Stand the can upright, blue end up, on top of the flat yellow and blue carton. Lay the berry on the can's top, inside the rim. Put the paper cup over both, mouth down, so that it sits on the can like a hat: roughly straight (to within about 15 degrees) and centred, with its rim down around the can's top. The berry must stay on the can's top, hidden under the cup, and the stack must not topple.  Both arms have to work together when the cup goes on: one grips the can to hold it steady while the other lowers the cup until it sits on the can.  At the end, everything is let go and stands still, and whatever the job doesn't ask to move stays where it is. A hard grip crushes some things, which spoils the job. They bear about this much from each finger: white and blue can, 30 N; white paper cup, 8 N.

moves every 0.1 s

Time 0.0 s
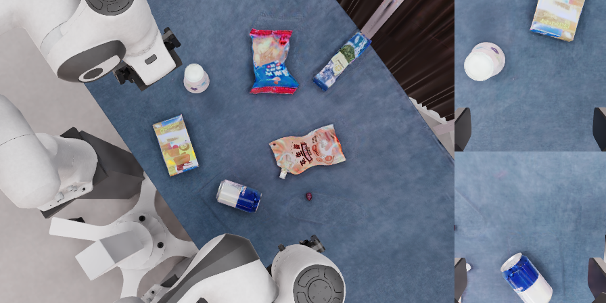C583 R529727224499600499417499444085e432642157 L460726326499600499417499444085e362641262

R497511506503496502500 L505513504
R495521513505492504500 L510527508
R496523513505493504500 L511529509
R497521513504494503500 L511528510
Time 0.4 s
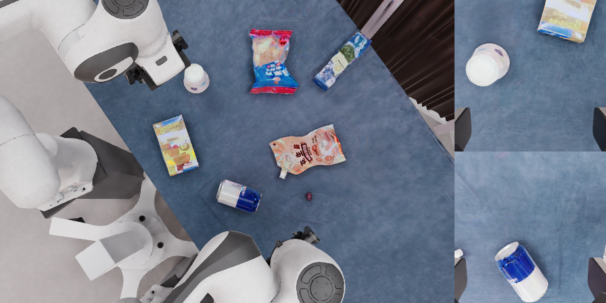C583 R527734228494600504423498437085e436640157 L463735329499600499417498444085e369638266

R495520514506492504500 L511525510
R493525515506492505500 L512531510
R495527514505492505500 L513534511
R496525515505491505500 L513531511
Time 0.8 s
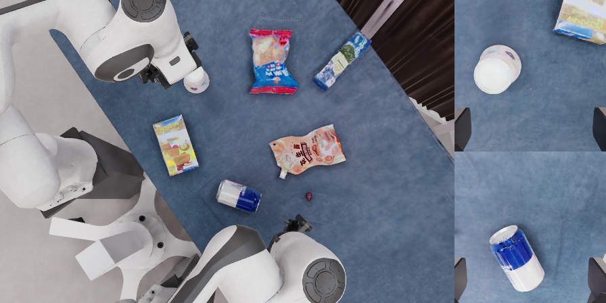C583 R524744233487599510431498428085e444638159 L468747332499600499417498444085e378635272

R494525516506491505500 L512531511
R495526516506492506500 L513532512
R494527516505491506500 L513532512501499499500
R495525516505491506500 L513530511
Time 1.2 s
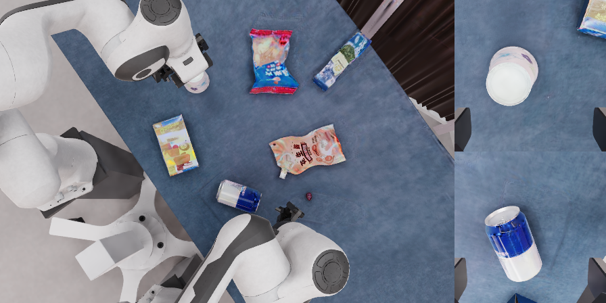C583 R521754239477596515441499419085e455635165 L473760336500600499418499443085e391634281

R495527518505491506500 L510527509
R494528518505490507500 L510524509
R496525516504492506500 L508518508
R497523515503493506500 L505513505
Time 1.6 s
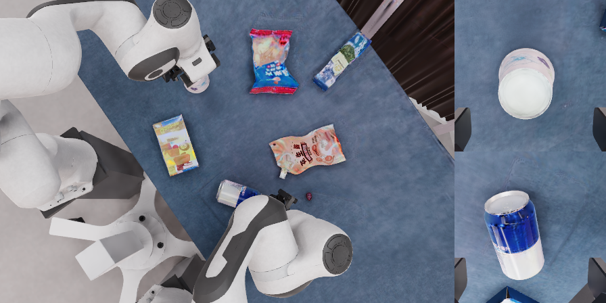C583 R519765246467593517452499412085e467634177 L476770339500600499418499443085e400634287

R496520514504493506500 L503507503
R495520513503493506500 L503505503
R498514509502495504500 L502505503
R499509507502496503500 L501503502
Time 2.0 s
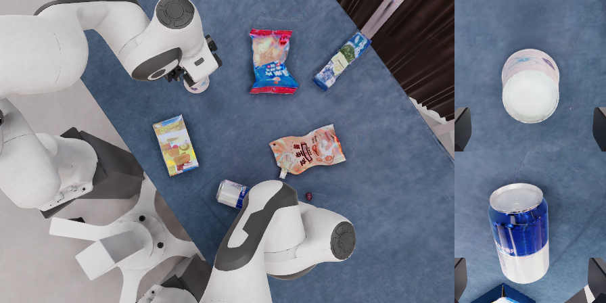C583 R517772250459590517460499408085e474635187 L477771340500600499418499443085e402635289

R498508506502497503500
R498510506501497502500
R499509506501497502500
R499506505
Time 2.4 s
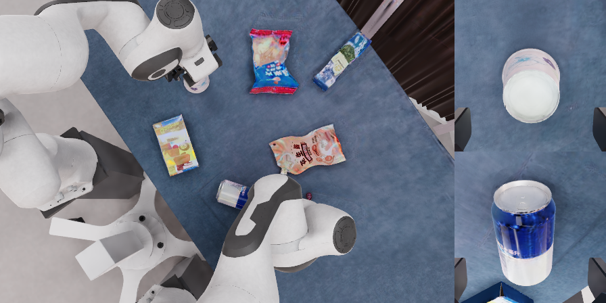C583 R516775252456588517464500407085e477636191 L477772340500600499418500443085e402635289

R500505503501499502500
R499506503500498502500
R499506504501498502500
R499505504
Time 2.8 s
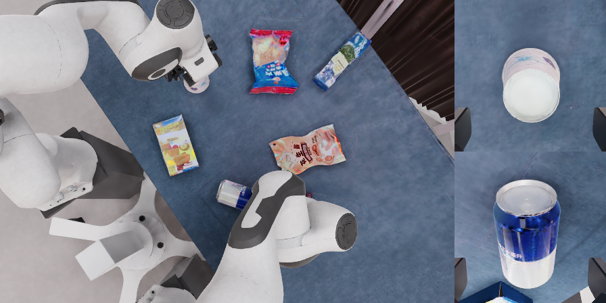C583 R516777253454587516466499406085e479637194 L477771340500600500418500443085e402635289

R499503502
R500501502
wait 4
R493514503 L500514500
R486526505 L501527500
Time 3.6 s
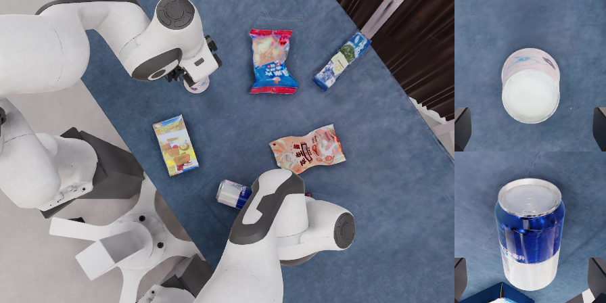C583 R514781254453587517466500406085e480638196 L477774340500600500418499443085e404635290

R486526504 L501528500
R490520503 L502522500500500500487
R493513504 L501514500501500499487
R491516502 L501516500500500500490
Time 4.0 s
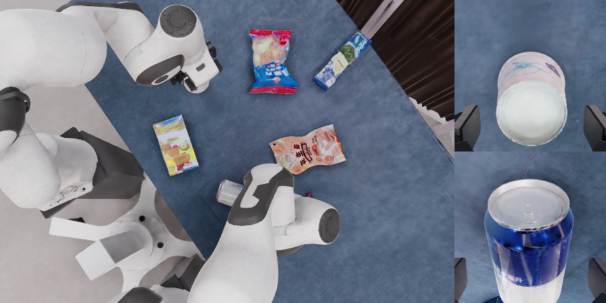C583 R510789255453587517466500406085e482640203 L477783340500600500418500443072e410637295

R491516502 L500517500
R494510502 L502512501
R496507502 L502508501
R497507501500499500500 L500508500
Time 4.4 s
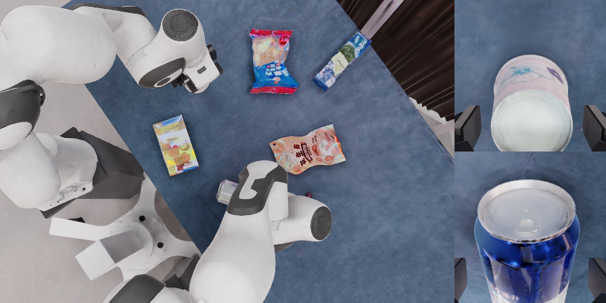C583 R507794256453587517466500406085e483642207 L477787340499600499418499443072e414639297

R497508501 L500507500
R497507502 L501507500
R498504501 L501505500
R498503501 L501505500
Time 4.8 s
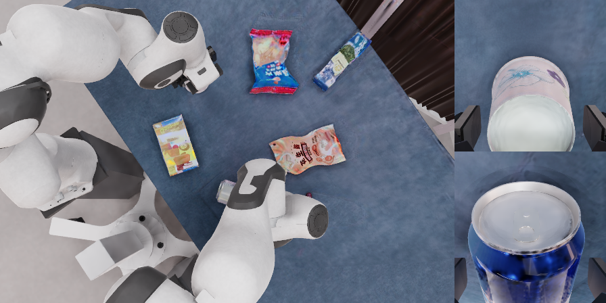C583 R506796256453587516467499406085e484643209 L477789340499600499418499443072e416640299

R498503501 L501505500
R498503501 L501504500
R499502500 L501503500
hold
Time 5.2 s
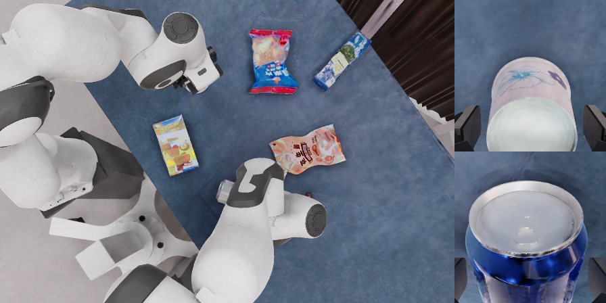C583 R505797257453587516467499406085e484643210 L477790340499600499418499443072e417640299

hold
hold
R501499500500500500476 L500501500500499499488
R501500500500500500476 L500501500501499499488
R500500500500500500479 L500501500500500500491
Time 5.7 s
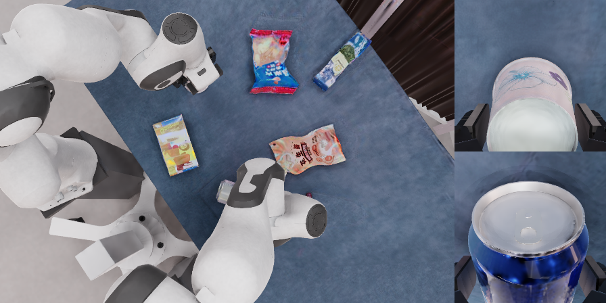C583 R506797257453587516467500406068e484643209 L477791340500600500418500443060e417640299

R500500500500500500488
hold
hold
hold
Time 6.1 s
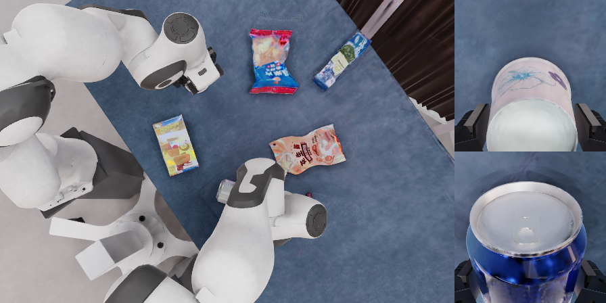C583 R506797257453587516467500406061e484643209 L477791340500600500418499443060e417640299

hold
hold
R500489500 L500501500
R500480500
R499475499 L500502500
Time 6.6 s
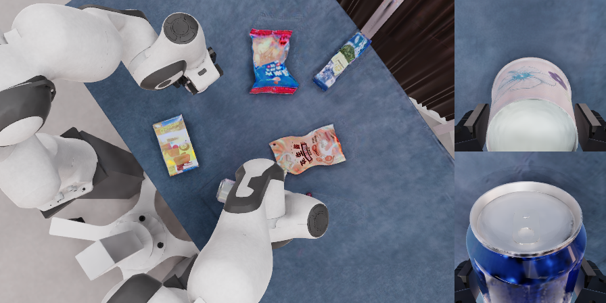C583 R506792257453587517467500406061e483641206 L477791340500600500418499443060e417640299

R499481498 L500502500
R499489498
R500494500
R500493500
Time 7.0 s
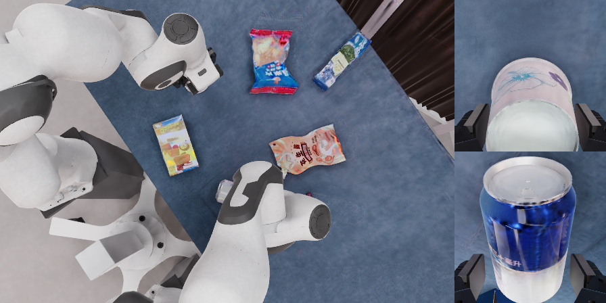C583 R506788257453587517467500406061e480639201 L477791340500600500418499443060e417640300

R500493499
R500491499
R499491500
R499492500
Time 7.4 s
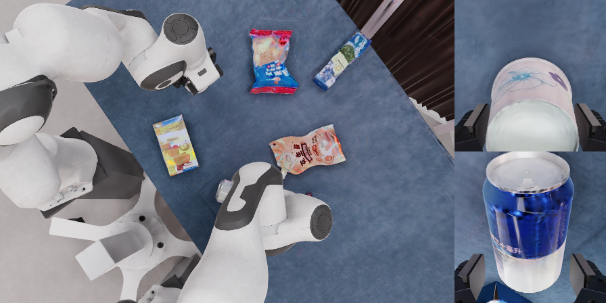C583 R506784257453587517467500406061e479638199 L477791340500600500418500443060e417641300

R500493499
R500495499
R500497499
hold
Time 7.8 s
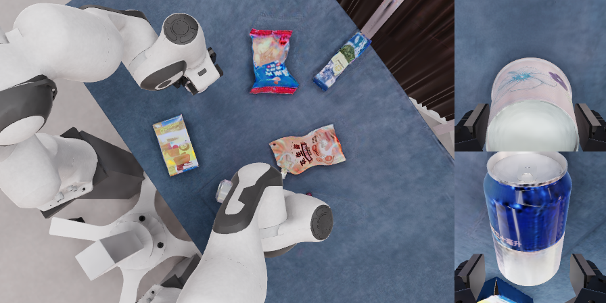C583 R506783257453587517467500406061e478637197 L477791340500600500418500443060e417640299

hold
hold
R500499500500500500524 L499489501
R500499500500500500524 L498477502
R500499500500500500521 L493469509
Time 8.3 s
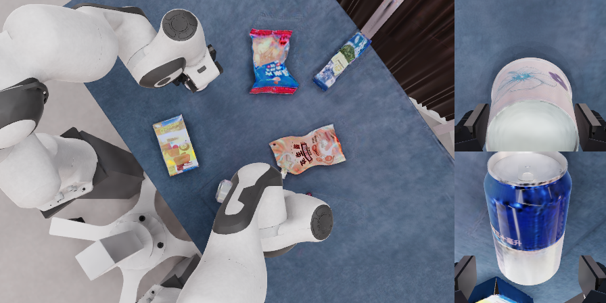C583 R506783257453587516467500406077e478637197 L477786341500600500418500443060e414639298

R500499500500500500513 L487471513
R506502498 L481481521
R512506496 L480485524
R513507496 L485488518
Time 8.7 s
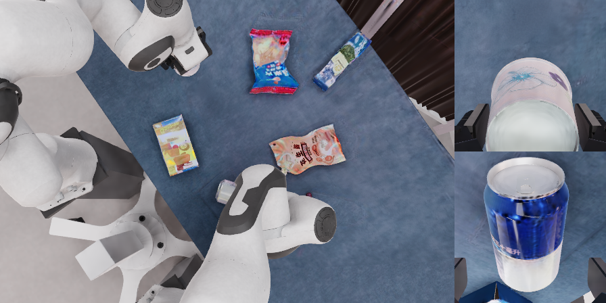C583 R508784256453587517466500406085e479638198 L470778350500600500418500443060e406636295

R507510499 L485490519
R501512501 L483492521
R500513501500499500500 L479492526
R498516503 L480491526
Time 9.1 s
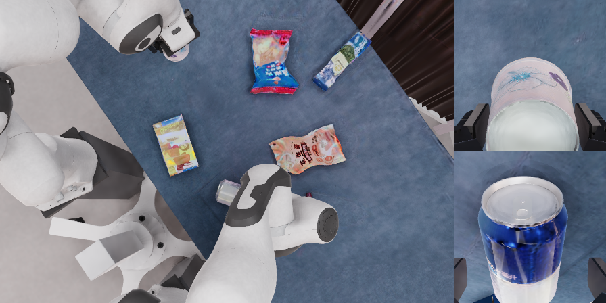C583 R509788255453587516467499406085e482640202 L463775360500600500418500442060e404636295

R495515505 L484491521
R493515505 L485492519
R496511502 L489495513
R498508502 L492496509
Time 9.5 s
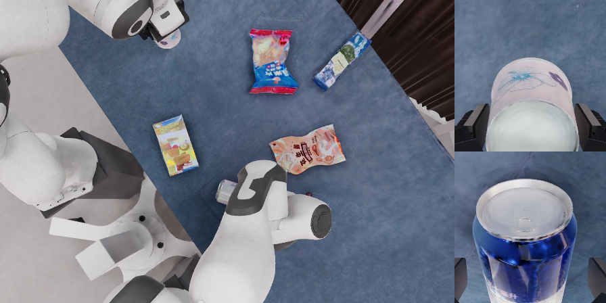C583 R507793256453587516467499405085e483642206 L459773367500600500418500443060e402636296

R498507502 L493496508
R497508502 L492496509
R498507502 L493497508
R499505503 L496497505
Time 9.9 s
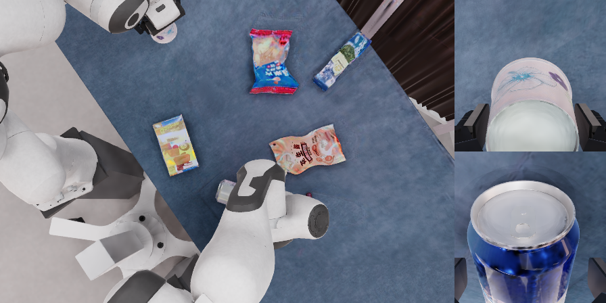C583 R506795256453587516467499405085e484642208 L456772370500600500418500443060e402636297

R499504503 L496498504
R498504502 L495498505
R499504501 L495498505
R499504501 L495497505
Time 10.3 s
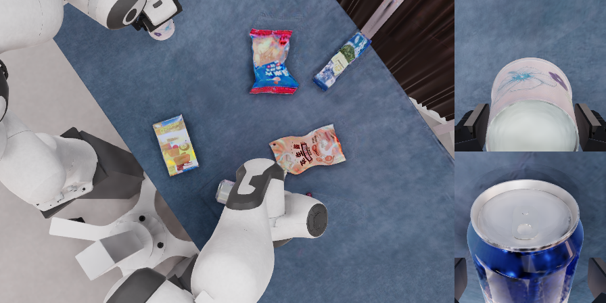C583 R505796257453587516467499405085e484643208 L455771372500600500418500443060e402636297

R499503501 L497498502
R499503501
R500502501
R500502501
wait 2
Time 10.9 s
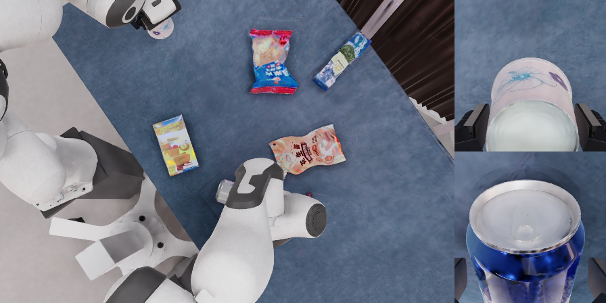C583 R505796257453587516467499405085e484643209 L454771373500600499418500443060e401636297

hold
hold
R501500501500500500476
R500500500500500500476
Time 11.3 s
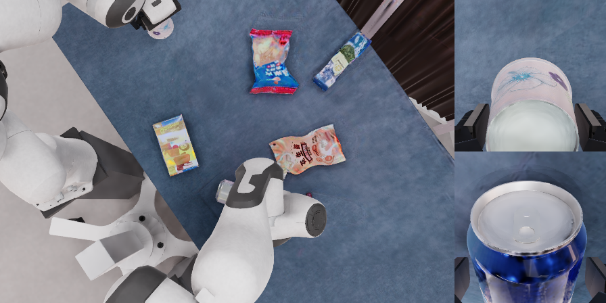C583 R505796257453587516467500405077e484643209 L454771373500600500418499443060e401636297

R500500500500500500480
R500500500500500500489
hold
hold
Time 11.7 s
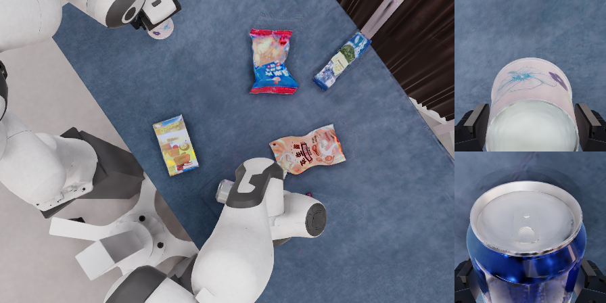C583 R505796257453587516467500405061e484643208 L454771373500600500418499443060e401636297

hold
R500481500
R500463500
R499458499
R499469497
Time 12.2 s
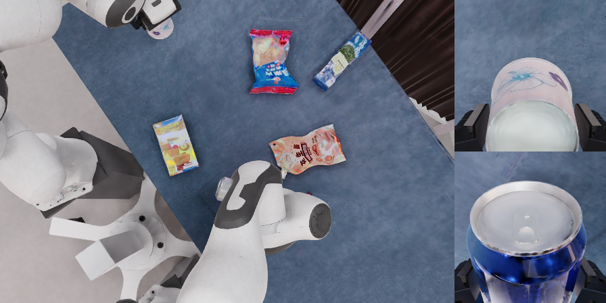C583 R506785258453587517467501406061e479638199 L454771373500600500418499443060e401636297

R499491496
R500498498
hold
hold
R495498502499496496500
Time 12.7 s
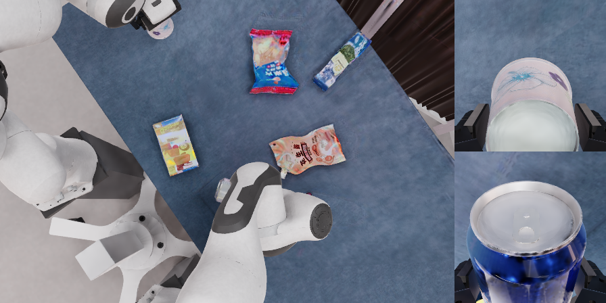C583 R505783257453587515468500405061e477637197 L454771373500600500418499443060e401636297

R491498506497491491500
R485497511496489486500
R485498511497488486500
R487498509498488486500
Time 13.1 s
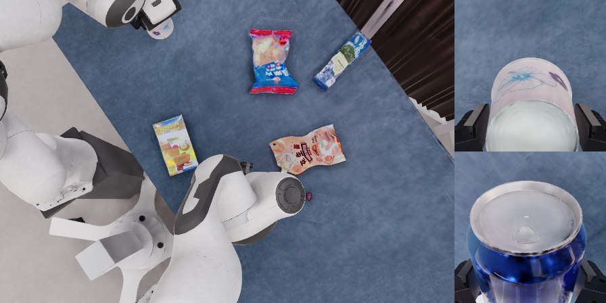C583 R500782262468595505485500401061e472636195 L454771373500600500418499443060e401636297

R488498509498488486500
R486497511499488484500
R485497511500488485500
R487498509500488485500
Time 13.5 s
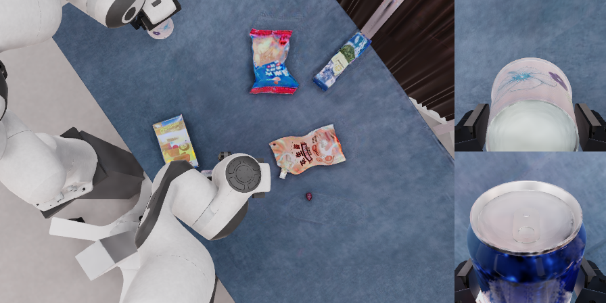C583 R494781266488599500504500400061e468635193 L454771373500600500418499443060e401636297

R488498509501488485500
R488498511502488485500
R486497511503488485500
R488497511503489485500
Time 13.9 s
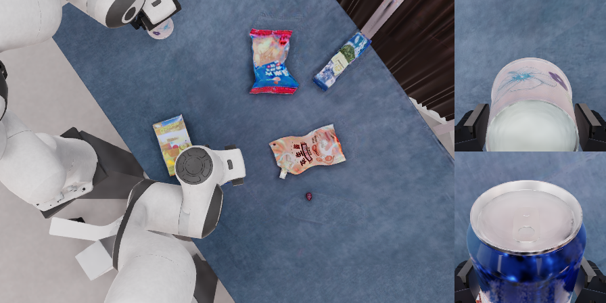C583 R489780271509600502522500402061e465635193 L454771373500600500418499443060e401636297

R488497511504488485500
R487497511505488486500
R487497512506488486500
R487497512507488486500
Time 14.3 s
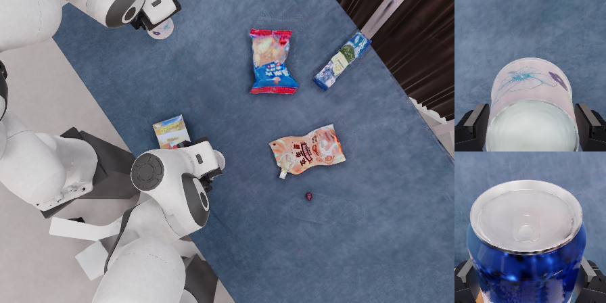C583 R484778276528595512540500408061e463635193 L454771373500600500418499443060e401636297

R487497513507488487500
R487498513508488487500
R487498513508488487500
R486498514509488488500
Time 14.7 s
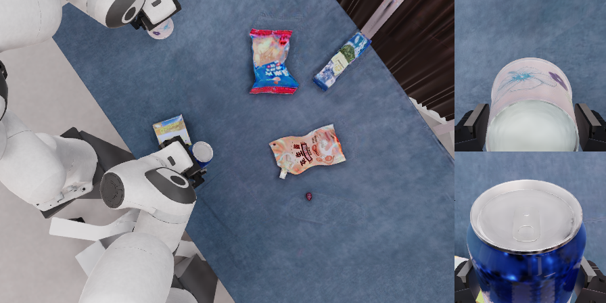C583 R478777281541587528556500417061e462635194 L454771373500600500418499443060e401636297

R485498513509488489500
R485498514510487489500
R485498513510487489500
R485497513511488490500
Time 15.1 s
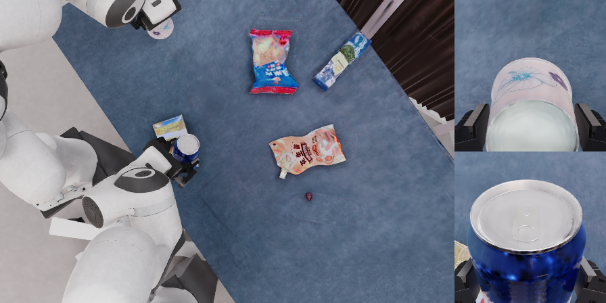C583 R473775287548574547570500429061e460636197 L454771373500600500418499443060e401636297

R485497513511488491500
R484498513512487491500
R485499512512487492500
R486503510511489493500
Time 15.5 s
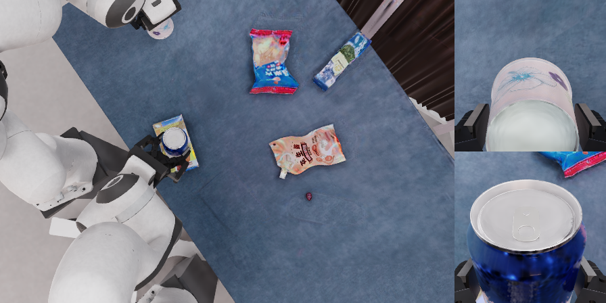C583 R466774292546559566582500443061e459637200 L454771373500600500418499443060e401636297

R488505509509491494500
R492510506506494496500
R494511503504496499500
R497510502503497499500
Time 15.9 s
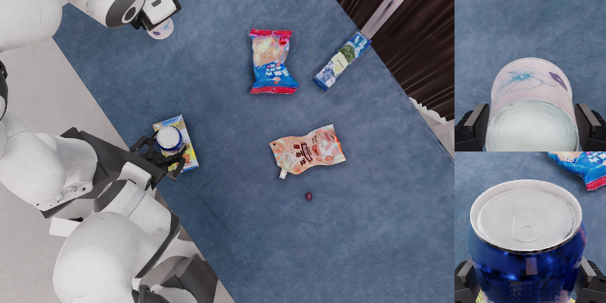C583 R464777295543551574586500450061e460639207 L454771373500600500418499443060e401636297

R498505502
R498506500
R499506500
R499507500
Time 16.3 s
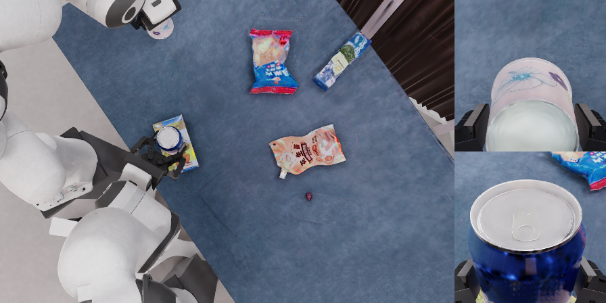C583 R464779295543550575587500451061e461640210 L454771373500600500418499443060e401636297

R499507500
R499505500
R499504501
R499503500
